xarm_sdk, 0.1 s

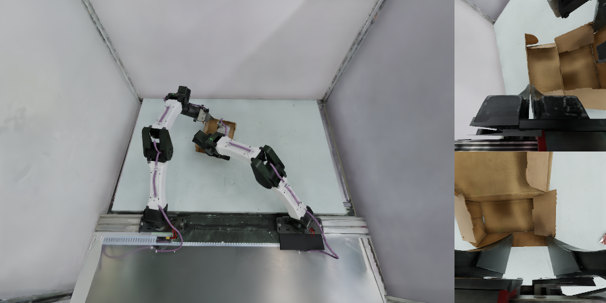R 352 53 58, 59 -20 -78, -31 -95 0, 78. L 510 101 139, 2 -87 -49, -79 28 -54, 3. Camera -179 2 985, 50 2 -87, 1 -100 -1
right.set_servo_cartesian([352.0, 52.9, 57.8, 179.8, -38.5, -18.0])
right.set_gripper_position(754)
left.set_servo_cartesian([509.8, 100.9, 138.5, -132.6, -43.3, -146.4])
left.set_gripper_position(26)

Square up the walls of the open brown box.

right.set_servo_cartesian([357.3, 62.3, 61.9, 178.0, -41.0, -17.9])
right.set_gripper_position(766)
left.set_servo_cartesian([508.6, 111.7, 133.8, -136.6, -42.0, -142.6])
left.set_gripper_position(0)
